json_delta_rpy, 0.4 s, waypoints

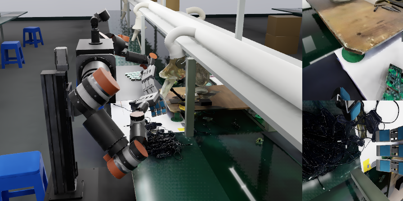R 273 -84 114, 29 -1 -96, -77 -59 -23, 53, tips -101 -59 140, -108 -125 141, -84 -144 139, -57 -160 136. L 387 522 66, 64 6 -77, 9 -100 -1, 137, tips -103 38 147, -153 200 130, -123 215 130, -91 227 130. Camera 42 -1768 838, 13 93 -34, 99 -14 0

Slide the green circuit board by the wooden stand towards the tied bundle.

{"right": {"position": {"x": -0.3, "y": 0.0, "z": -0.2}, "rotation": {"roll": 0.0, "pitch": 0.1, "yaw": 0.0}, "thumb": {"thumb_x": 0.6, "thumb_y": -0.1, "thumb_z": -0.1}, "index": {"index_x": 0.4, "index_y": 0.5, "index_z": -0.2}, "middle": {"middle_x": 0.3, "middle_y": 0.4, "middle_z": -0.1}, "ring": {"ring_x": 0.4, "ring_y": 0.7, "ring_z": -0.2}}, "left": {"position": {"x": 0.3, "y": -0.1, "z": -1.9}, "grip": 0.97, "thumb": {"thumb_x": 0.0, "thumb_y": 0.1, "thumb_z": 0.0}, "index": {"index_x": 0.2, "index_y": -0.3, "index_z": 0.2}, "middle": {"middle_x": 0.2, "middle_y": -0.4, "middle_z": 0.2}, "ring": {"ring_x": 0.2, "ring_y": -0.4, "ring_z": 0.2}}}
